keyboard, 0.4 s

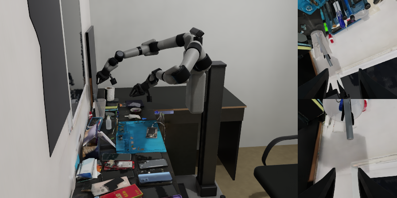R -361 591 1966, -53 81 23, -41 -2 -91, 31. L -111 627 1790, -80 60 6, -35 -37 -86, 41. Camera 872, 0 34 94, 100 0 0

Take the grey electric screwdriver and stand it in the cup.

-
